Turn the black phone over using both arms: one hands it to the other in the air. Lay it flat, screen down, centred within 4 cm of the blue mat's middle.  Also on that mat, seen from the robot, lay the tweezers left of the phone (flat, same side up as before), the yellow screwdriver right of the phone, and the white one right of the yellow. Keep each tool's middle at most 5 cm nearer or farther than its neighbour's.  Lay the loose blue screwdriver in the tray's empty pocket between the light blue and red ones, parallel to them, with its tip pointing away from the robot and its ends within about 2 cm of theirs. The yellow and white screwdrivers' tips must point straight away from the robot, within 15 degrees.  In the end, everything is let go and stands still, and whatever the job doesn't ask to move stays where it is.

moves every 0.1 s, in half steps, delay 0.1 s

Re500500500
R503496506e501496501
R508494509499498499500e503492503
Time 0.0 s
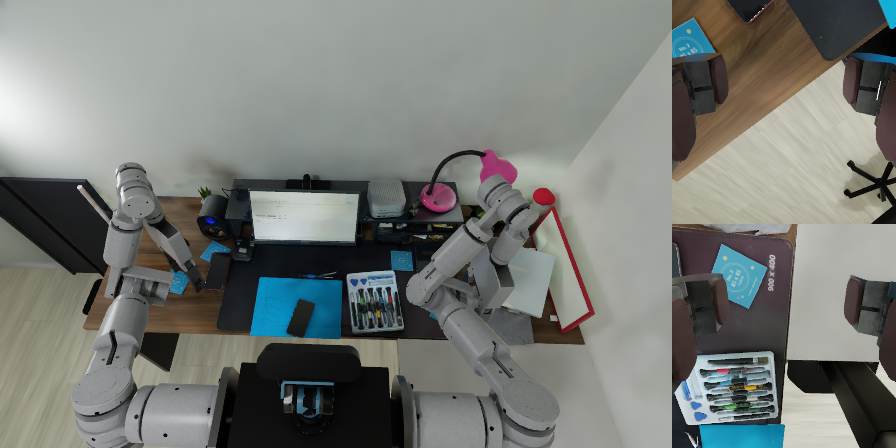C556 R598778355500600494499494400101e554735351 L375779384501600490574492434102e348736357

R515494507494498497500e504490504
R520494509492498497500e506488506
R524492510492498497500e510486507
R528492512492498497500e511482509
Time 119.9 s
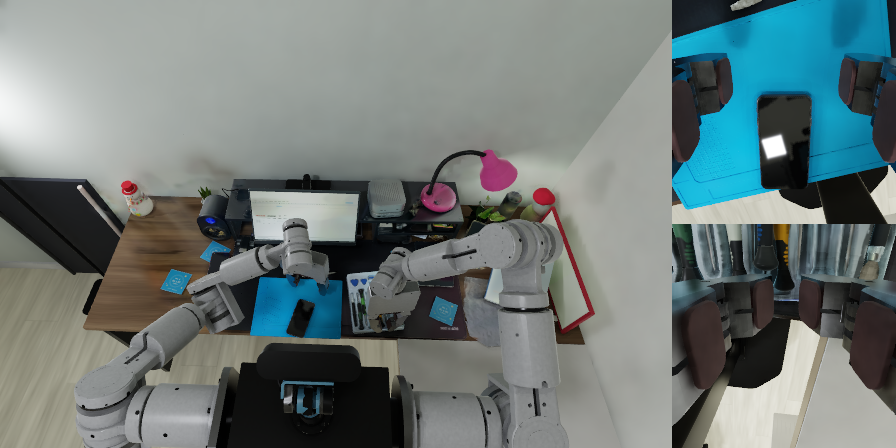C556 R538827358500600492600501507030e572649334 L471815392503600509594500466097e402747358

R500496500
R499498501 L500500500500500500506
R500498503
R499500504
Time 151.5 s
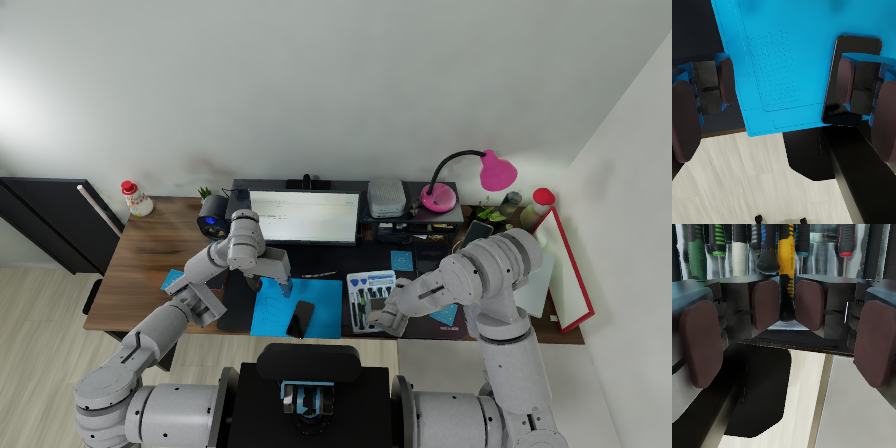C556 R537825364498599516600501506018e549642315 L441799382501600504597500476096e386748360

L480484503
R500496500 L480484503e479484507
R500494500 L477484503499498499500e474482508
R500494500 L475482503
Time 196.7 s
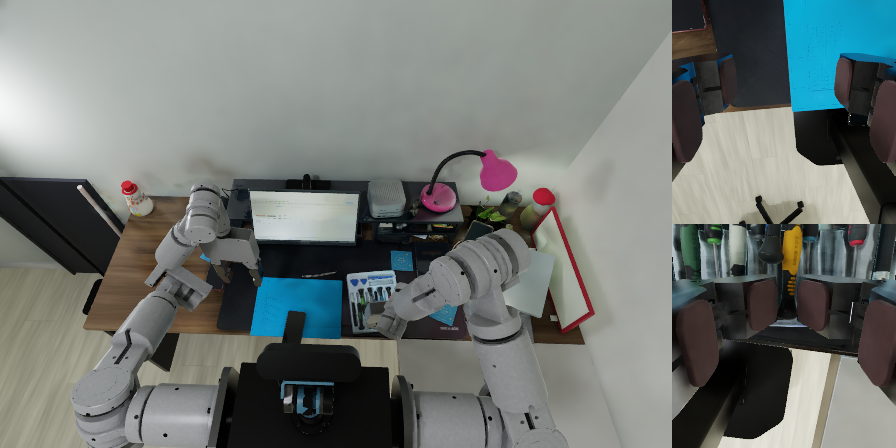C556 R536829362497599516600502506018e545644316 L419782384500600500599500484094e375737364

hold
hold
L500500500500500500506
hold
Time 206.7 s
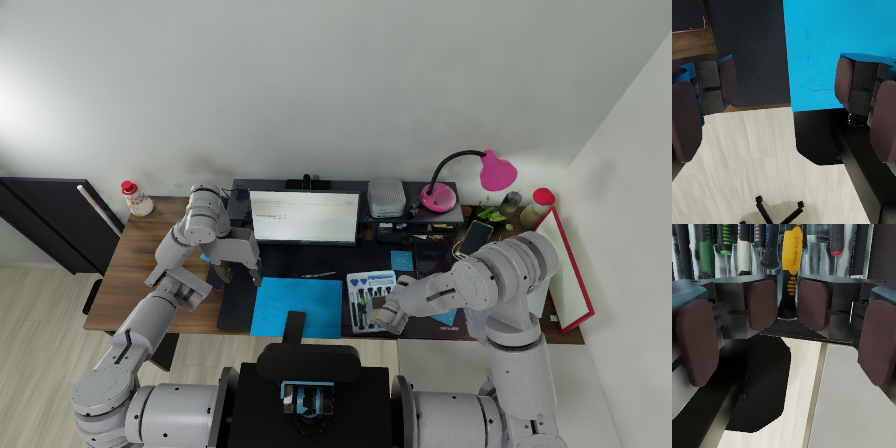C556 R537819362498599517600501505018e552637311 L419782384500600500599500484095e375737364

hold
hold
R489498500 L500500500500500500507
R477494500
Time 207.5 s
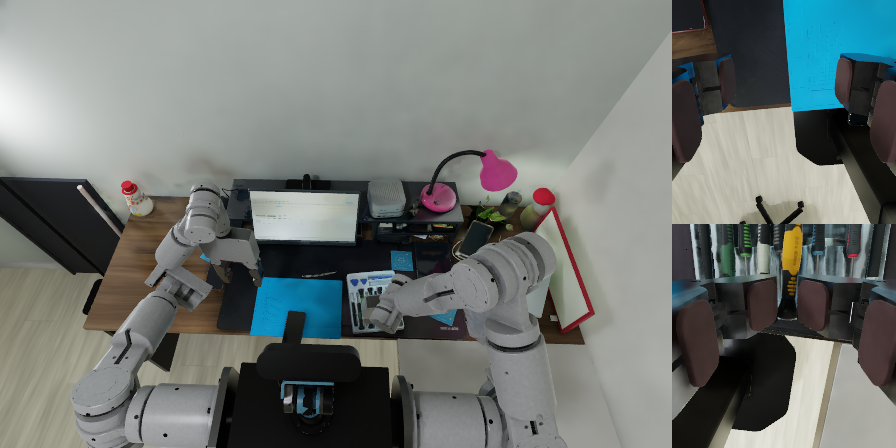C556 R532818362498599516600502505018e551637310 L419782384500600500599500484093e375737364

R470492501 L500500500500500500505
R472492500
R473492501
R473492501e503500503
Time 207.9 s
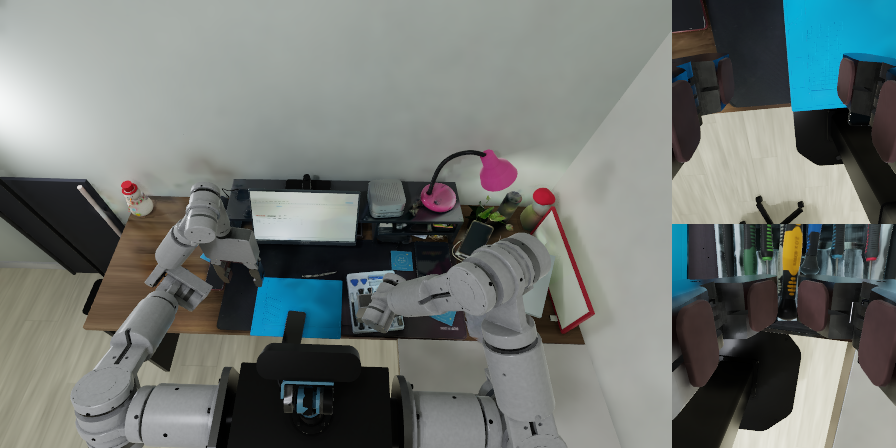C556 R527816362498599516600502505018e550637309 L419782384500600500599500484097e375737364

R472496503500502500500e501502507
R470498501
R470500501
R472500500
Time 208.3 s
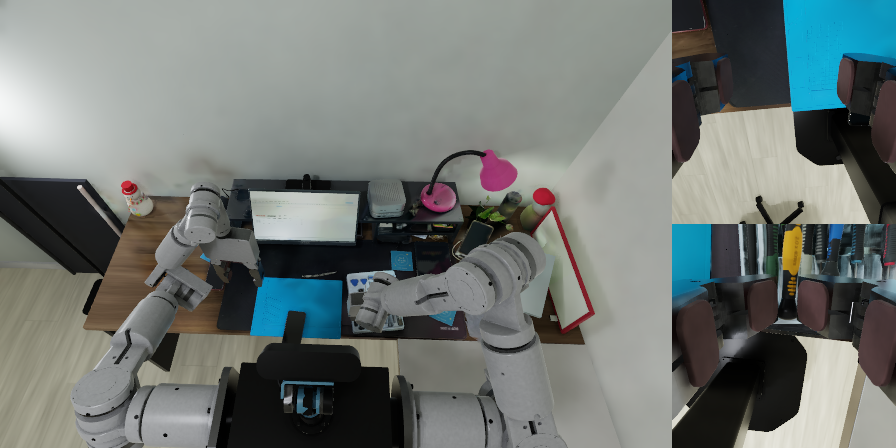C556 R521815363498599517600502504018e549637309 L419782384500600500599500484094e375737364

R472498500 L500500500500500500505
R470498498500502500500
R470500501
R480500500e501504510 L500500500500500500506
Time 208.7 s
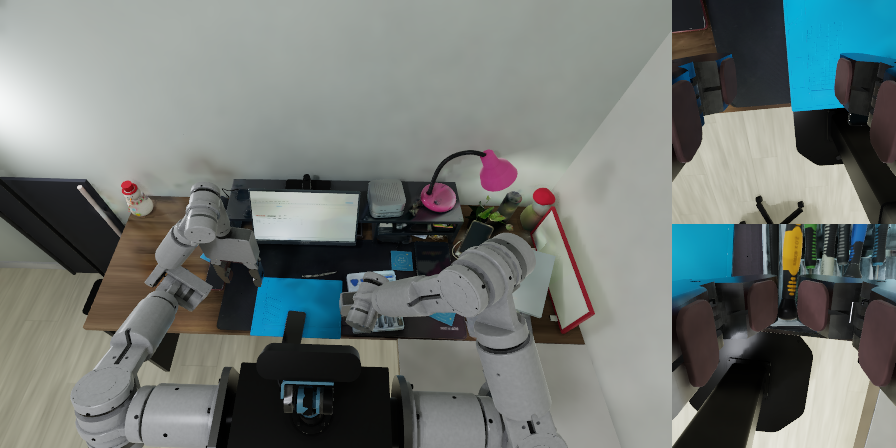C556 R515815363498599517600501504018e546639309 L419782384500600500599500484095e375737364

R480502500e501506513
R476506498500502500500
R470508501 L500500500500500500507
R472508500
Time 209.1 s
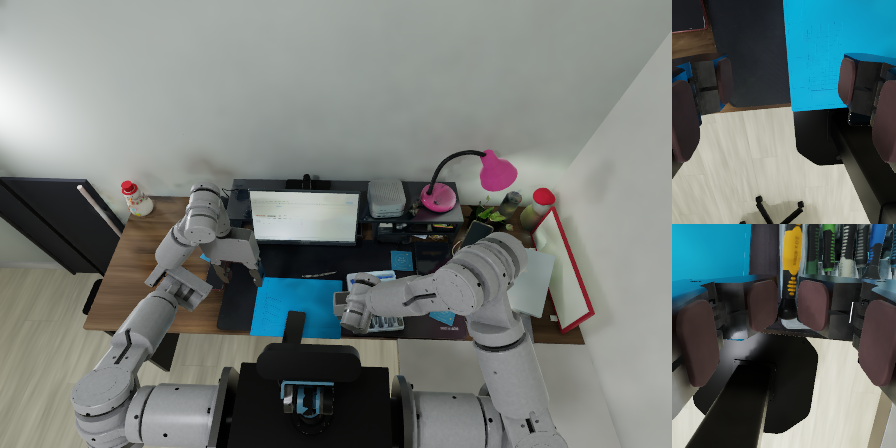C556 R511815364498599517600501503018e545640310 L419782384500600500599500484097e375737364

R472508500500502500500e497512517
R472506500e500512520 L500500500500500500505
R470508498
R480506500500502500500
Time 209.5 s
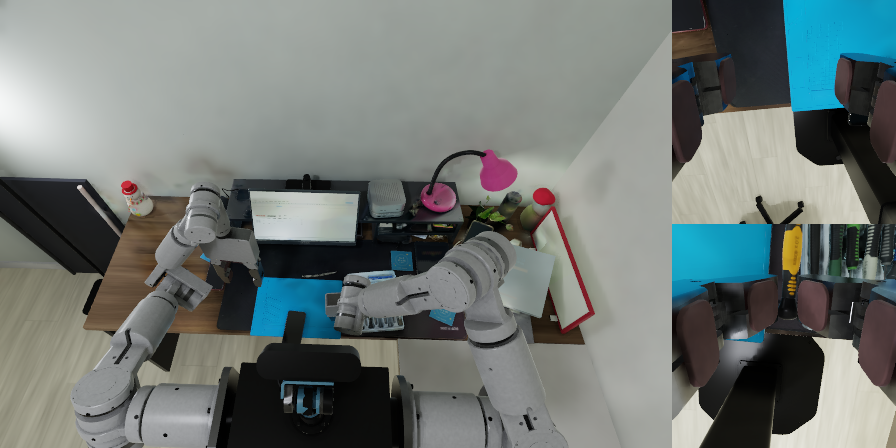C556 R505817363499599517600501501018e543643313 L419782384500600500599500484093e375737364

R480506500
R475508500e504514524
R472510497499502501500
R472510497
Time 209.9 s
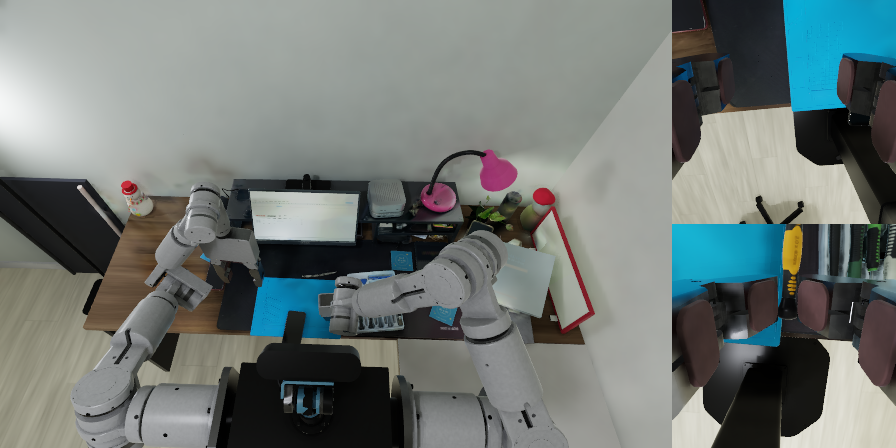C556 R500818364499599517600501500018e542645316 L419782384500600500599500484096e375737364

R473510501500504500500
R473510498 L500500500500500500505
R477508497
R479508498
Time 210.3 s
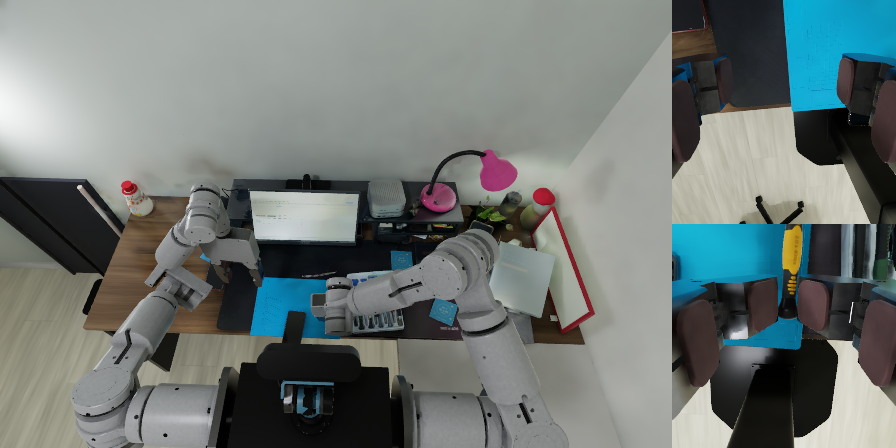C556 R495820364499599517600501498018e543649321 L419782384500600500599500484094e375737364

R479510498e508522531 L500500500500500500505
R480510497500502500500e508524531
R483510497
R484508498 L500500500500500500507
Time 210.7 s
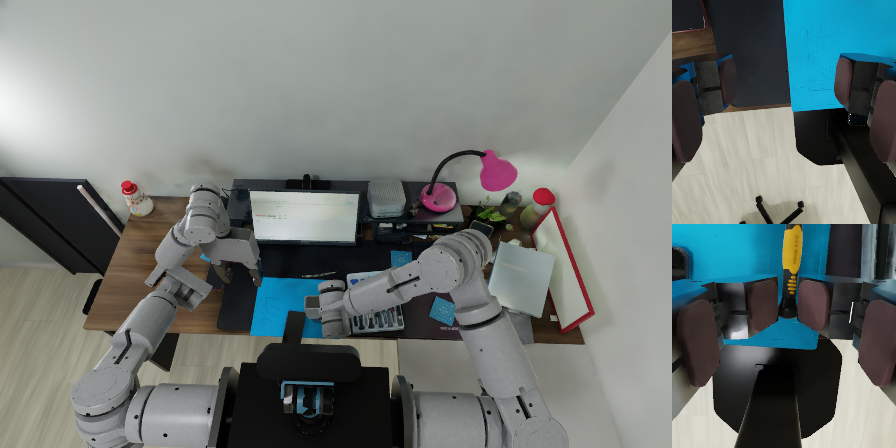C556 R490822363499599517600501498018e543653326 L419782384500600500599500484094e375737364

R487506498
R489508500e512522530
R490510498499502501500e517526534 L500500500500500500506
R492510494
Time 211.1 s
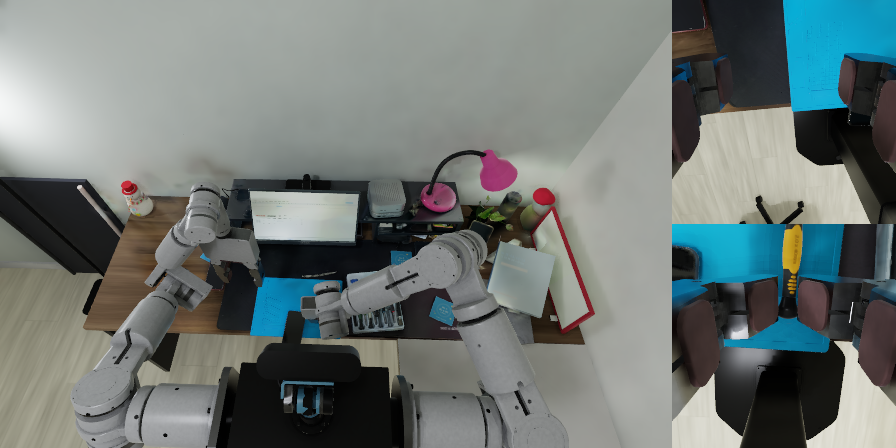C556 R488823363499599517600501498018e544657329 L419782384500600500599500484096e375737364

R493508499
R496506501e512522524
R497506500e518526533
R496508496
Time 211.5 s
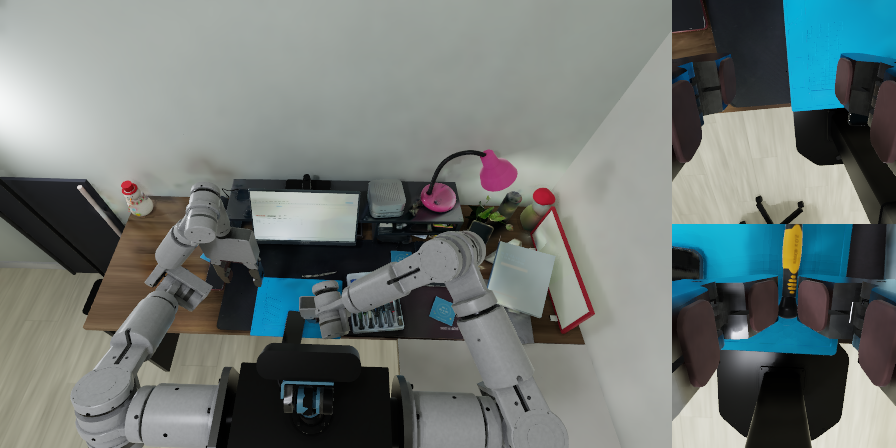C556 R486825364499598517600502497018e546660334 L419782384500600500599500484094e375737364

R497508497
R499506499e511524523
R499506499e517530528
R496508496
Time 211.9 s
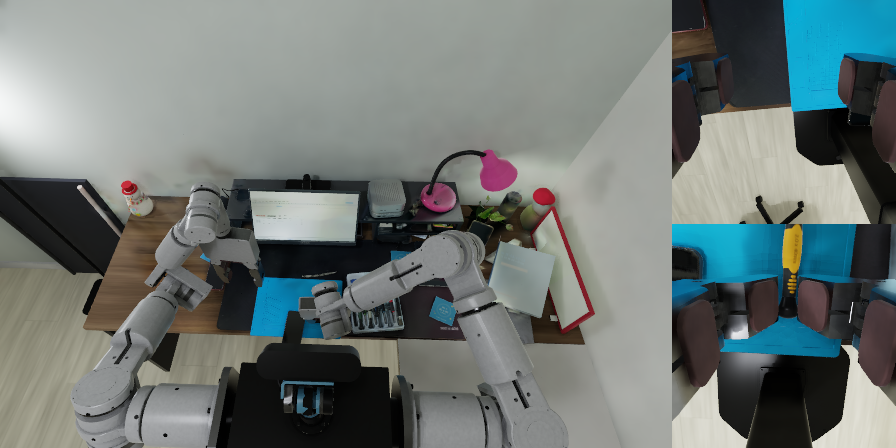C556 R486826364499599517600502497018e548664337 L419782384500600500599500484097e375737364

R499506499
Re511522520 L500500500500500500505
R499502499e517528526
R496506496
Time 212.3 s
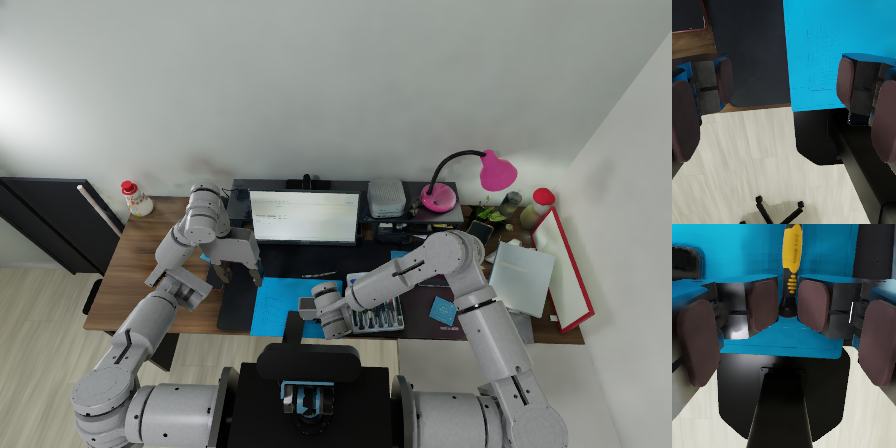C556 R486827364499599517600502497018e550667341 L419782384500600500599500484094e375737364

R499506499 L500500500500500500506
R500506500e508524517
R499504499e513530521
R496506496 L500500500500500500507
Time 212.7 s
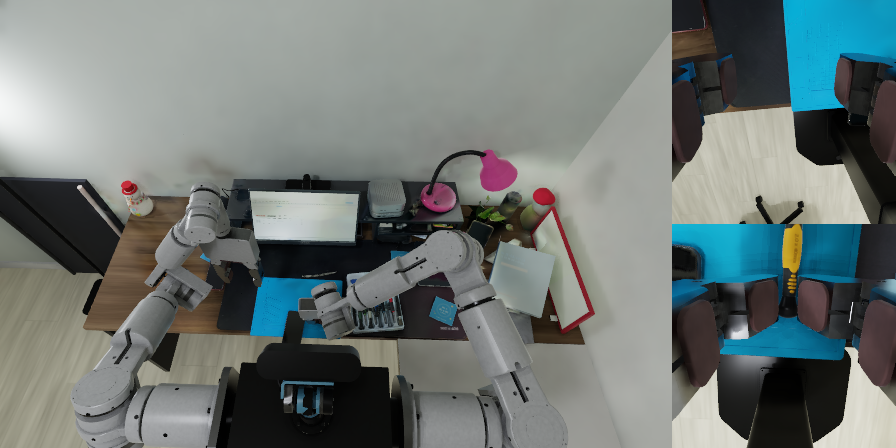C556 R486828364499599517600502497018e552671344 L419782384500600500599500484094e375737364

R499506499
R500506500
Re510526516 L500500500500500500505
Re510526516
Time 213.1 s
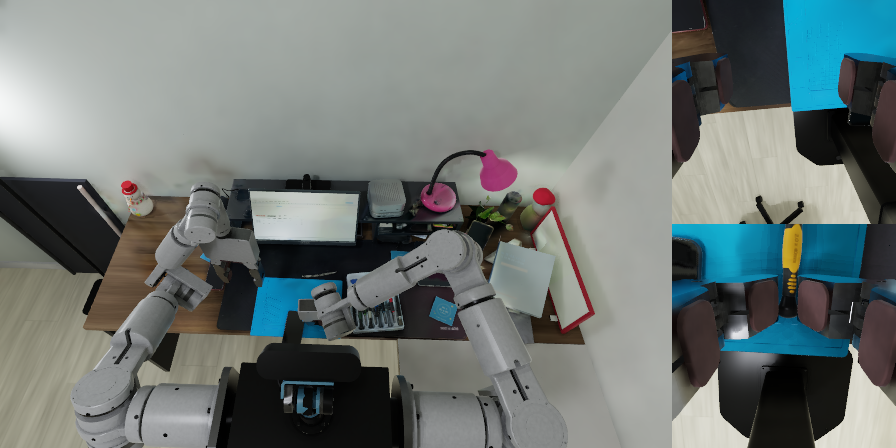C556 R485828364499599517600502497018e553673345 L419782384500600500599500484095e375737364

R497502497
L500500500500500500505
hold
hold
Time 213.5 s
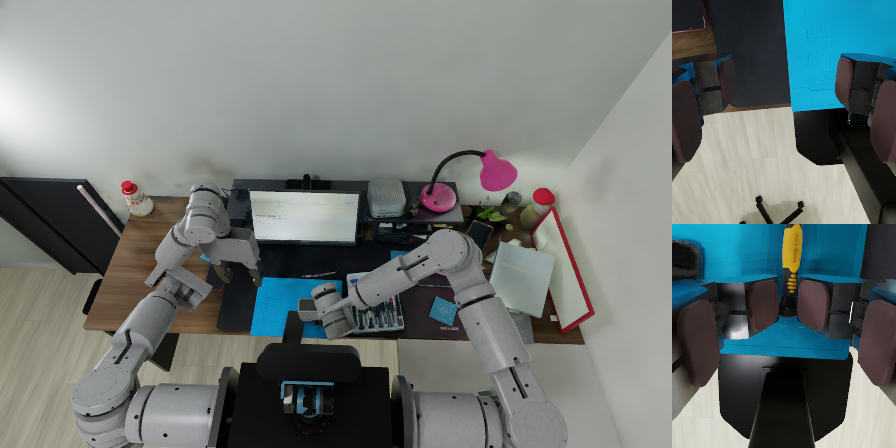C556 R485829363499599517600502497018e555676347 L419782384500600500599500484094e375737364

hold
hold
hold
hold
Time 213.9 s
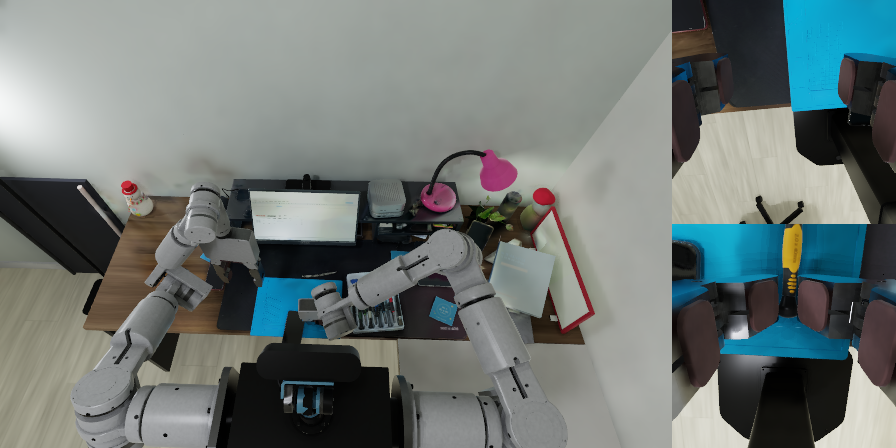C556 R485829364499599517600502497018e555676347 L419782384500600500599500484097e375737364

hold
L500500500500500500505
hold
hold
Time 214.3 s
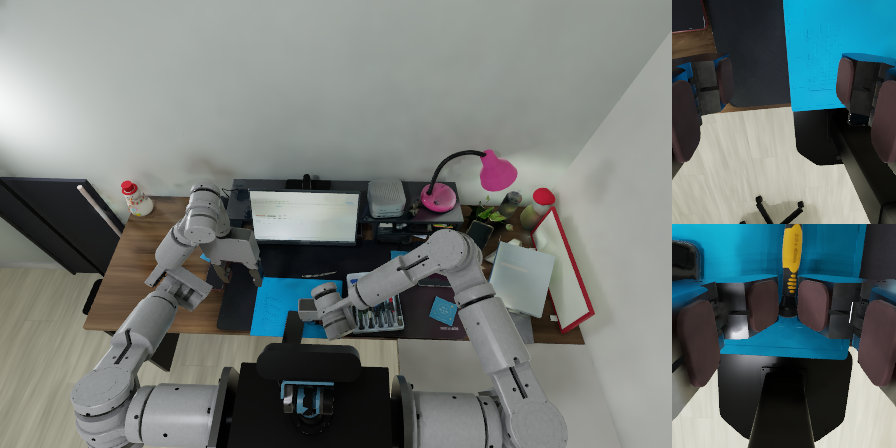C556 R485829363499599517600502497018e555676347 L419782384500600500599500484093e375737364

R500500500499500499513 L500500500500500500506
R499498499499500499513
hold
L500500500500500500507
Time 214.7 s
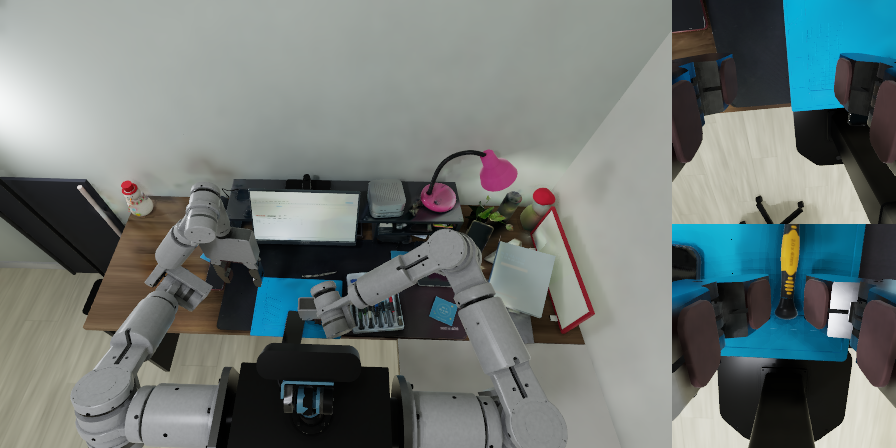C556 R485828364499599516600502497032e555676348 L419782384500600500599500484094e375737364

R501498501e511518511
Re513520513
R500480497 L500500500500500500505
R500460500
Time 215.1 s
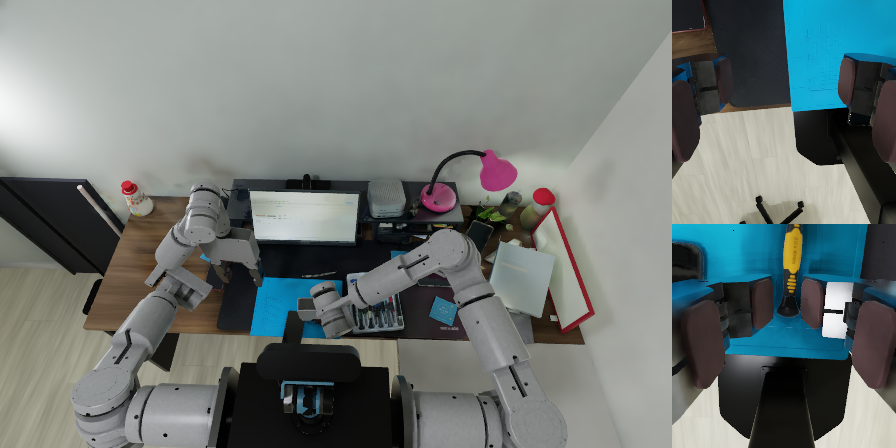C556 R485828363499599516600501497030e557677349 L419782384500600500599500484095e375737364

R521452507
R544450513 L500500500500500500505
R544466516503500500537
R532484513503500500537
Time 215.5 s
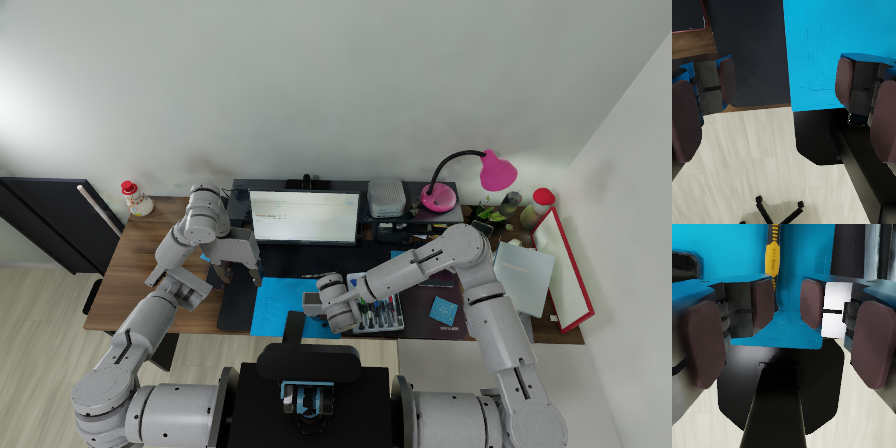C556 R490819364499599516600502497043e562672348 L419782384500600500599500484094e375737364

R528490509500500500512
R527490510
R528490512e521480493
R530490510e518476490
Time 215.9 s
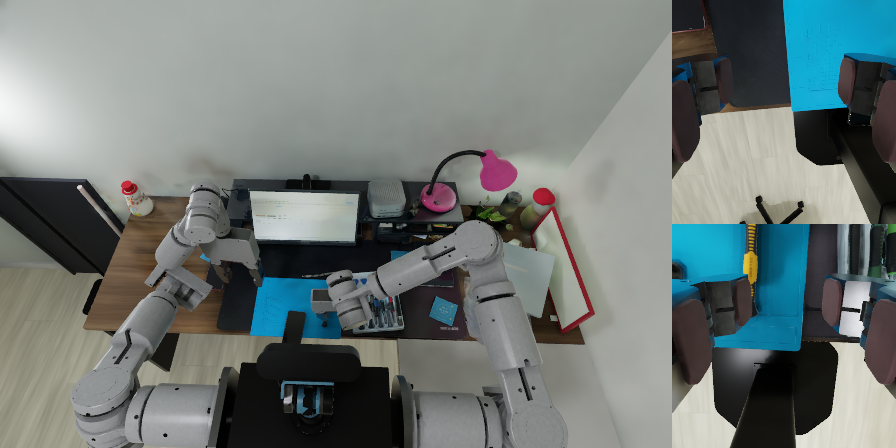C556 R496817366499599516600502497068e568669348 L419782384500600500599500484097e375737364

R530490513
R520492509 L500500500500500500505
R521496507
R528500509
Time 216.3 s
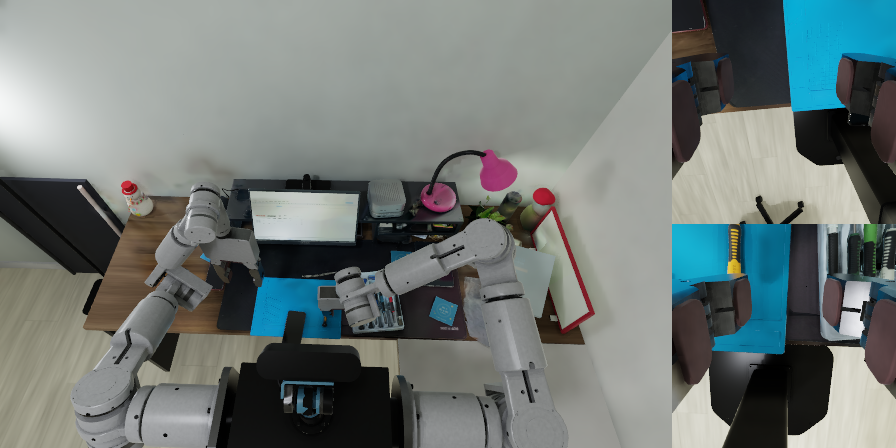C556 R500816367499599516600502497068e572665346 L419782384500600500599500484093e375737364

R530500510e518484493 L500500500500500500506
R530500510501498499500e516482490
R531498512
R530500507 L500500500500500500507
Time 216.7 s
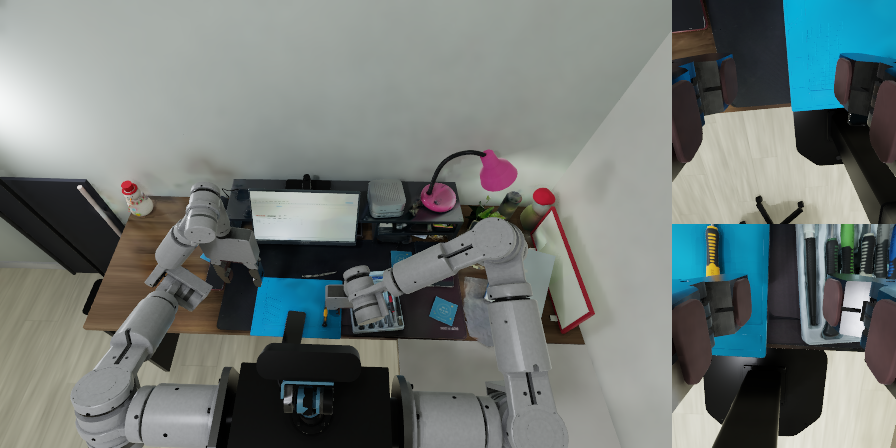C556 R506816368499599516600502497068e575662345 L419782384500600500599500484094e375737364

R528500509500498500500
R523500509
R524502507e514490494 L500500500500500500506
R527504507500498500500e513488493
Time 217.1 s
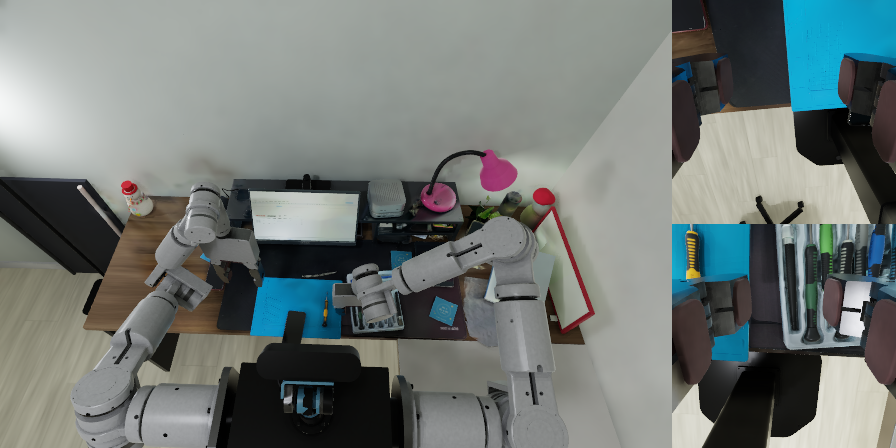C556 R511816370499599516600502498068e580661345 L419782384500600500599500484095e375737364

R531504512
R530506510501498499500
R530506507
R527504507500496500500
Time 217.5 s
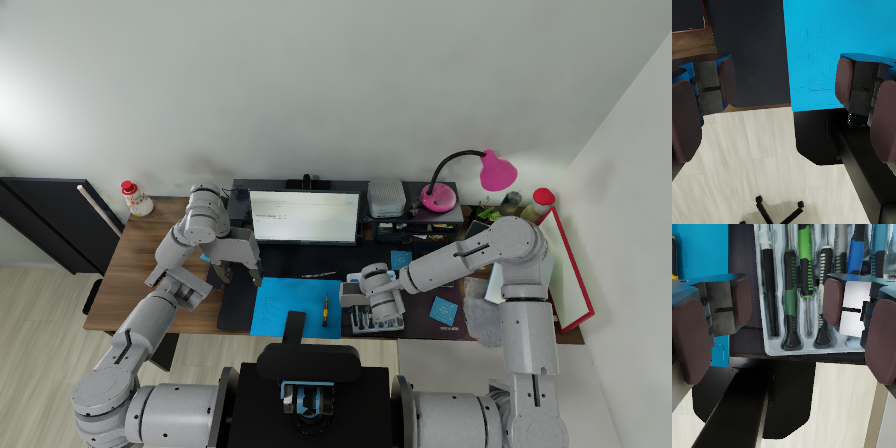C556 R517817371499599516600502499068e583659344 L419782384500600500599500484094e375737364

R525504509
R521504507e506492494
R520504506e499490493
R521502507
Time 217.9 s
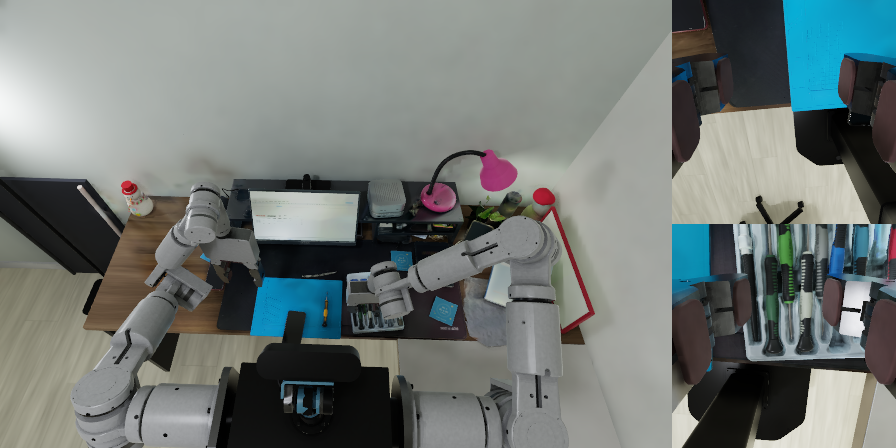C556 R522818373498599516600502500068e586658343 L419782384500600500599500484097e375737364

R518504504500498497500
R516504504 L500500500500500500505
R516504504
R514502503e503492494
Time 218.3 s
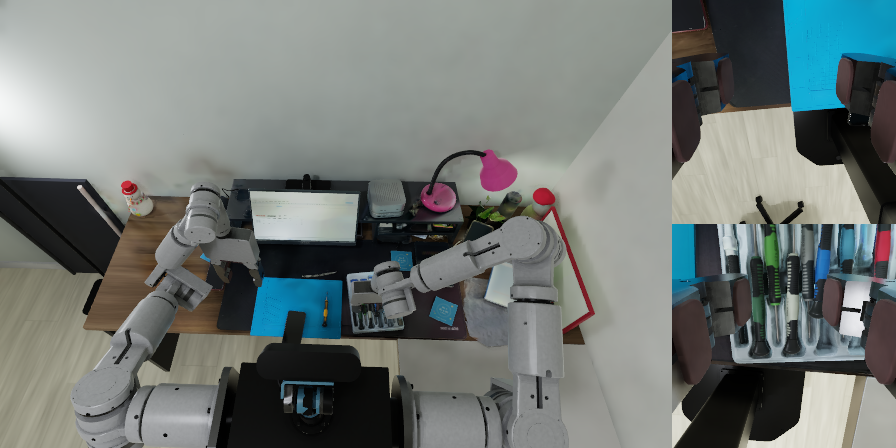C556 R525819373499599516600501501068e587657342 L419782384500600500599500484093e375737364

R511502503e500490492 L500500500500500500507
R511502506501496499500
R511502503
R510502502 L500500500500500500506
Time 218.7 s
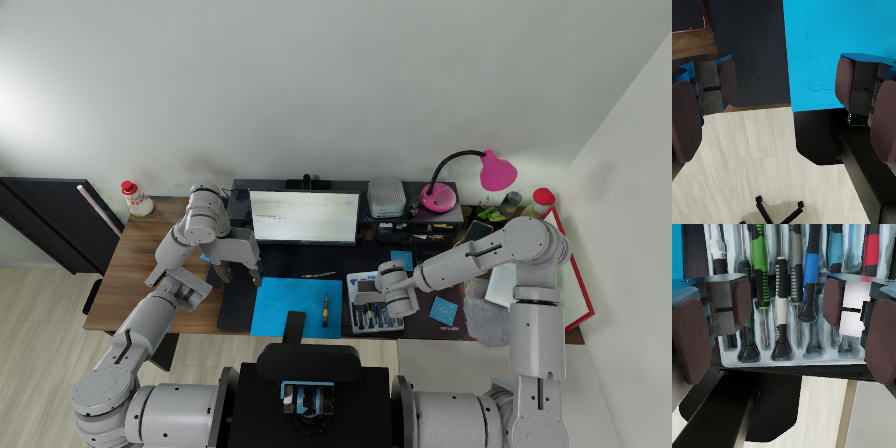C556 R527820374499599516600501502068e587655341 L419782384500600500599500484095e375737364

R507502501
R506502503e496494496
R507502501e493492493 L500500500500500500505
R508500503
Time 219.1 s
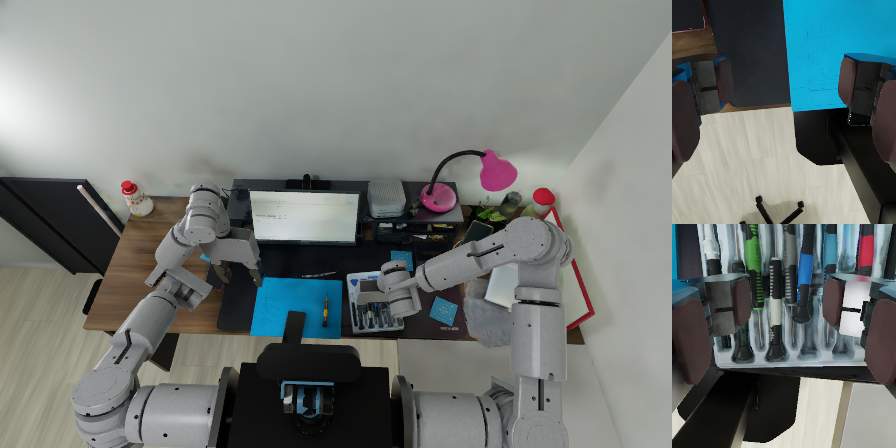C556 R529820375498599516600502502068e588654340 L419782384500600500599500484095e375737364

R504502501
R506502500
R506502500
R506502500e494494494
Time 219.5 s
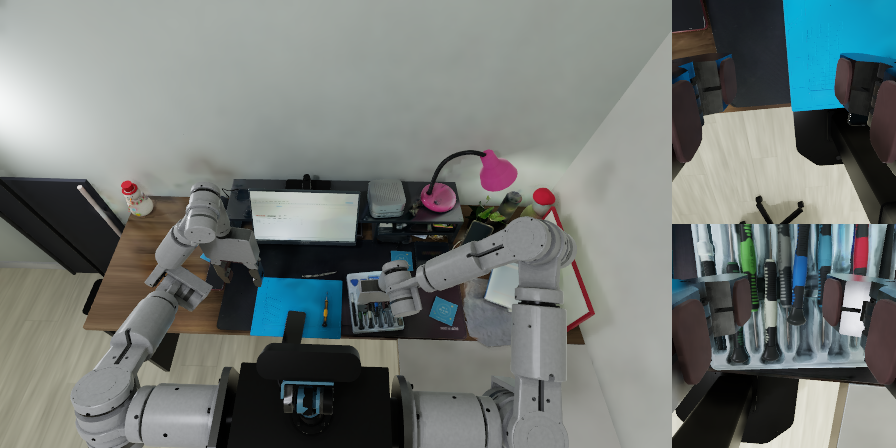C556 R530820375499599517600501502068e587654339 L419782384500600500599500484094e375737364

R506502500e493492493
R506500503
R504502501 L500500500500500500505
R506502500
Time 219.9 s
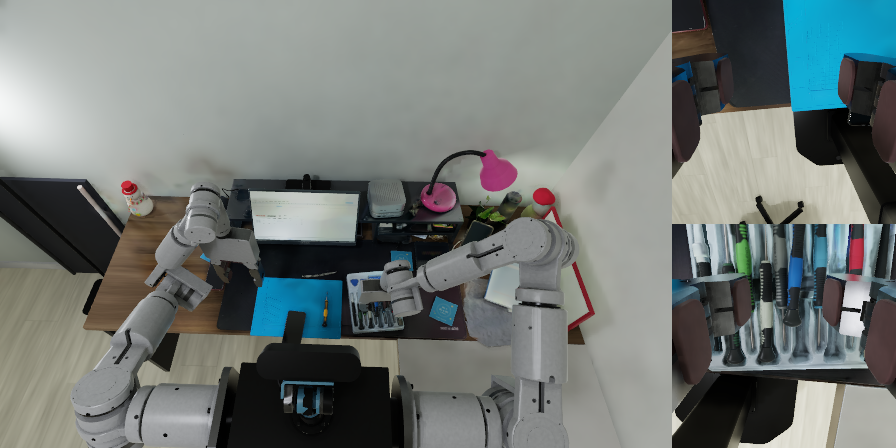C556 R531820375498599517600501502068e586652338 L419782384500600500599500484097e375737364

R507502499
R506502500e494494494 L500500500500500500505
Re489492494
hold
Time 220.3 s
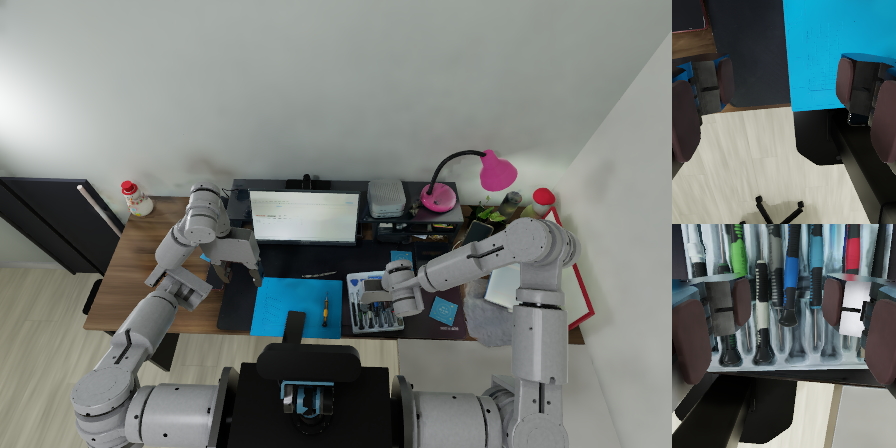C556 R532820375498599516600502501068e586651338 L419782384500600500599500484093e375737364

L500500500500500500507
hold
hold
L500500500500500500506
